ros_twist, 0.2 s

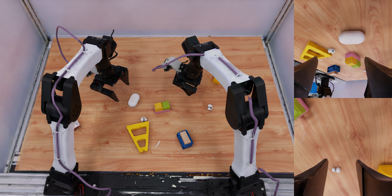R 391 -150 85, 10 24 -96, 95 -32 2, 54. L 367 140 97, -8 -12 -99, 91 -42 -2, 85. Camera -160 -5 943, 50 3 -86, 2 -100 -3

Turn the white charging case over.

right_twist: {linear: {x: -0.099, y: -0.194, z: -0.074}, angular: {x: -0.08, y: 0.15, z: 0.12}}
right_gripper: {position: 0.050}
left_twist: {linear: {x: 0.001, y: -0.094, z: -0.100}, angular: {x: -0.03, y: 0.03, z: 0.01}}
left_gripper: {position: 0.086}
